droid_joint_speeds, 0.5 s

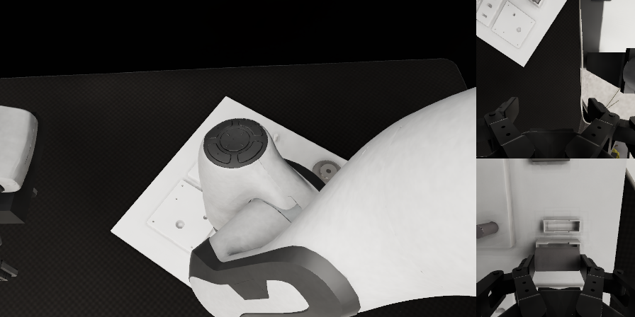R joints 10 16 20 -142 -15 156 123, 398 1 60, 0 -1 -100, -83 56 0, 55. L joints 0 -42 0 -153 -1 111 45, 327 246 322, 0 -1 -100, -100 0 0, 85. Camera 156 5 771, 50 -1 -87, -2 -100 0

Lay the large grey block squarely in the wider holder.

[0.02, 0.04, -0.03, 0.01, -0.03, 0.03, 0.02, 0.83, 0.00, 0.00, 0.00, 0.00, 0.00, 0.00, 0.00, 0.00]
